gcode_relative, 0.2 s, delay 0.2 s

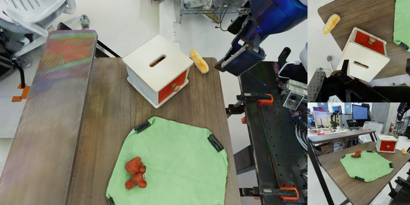R 483 -86 262, 26 -20 -95, 32 94 -12, 88. Camera 598 189 562, 4 -44 -89, -100 -8 -1

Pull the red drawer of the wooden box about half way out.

G91 G1 X9.3 Y3.5 Z-24.5 A-1.4 B-1.4 C-4.5 S87.6
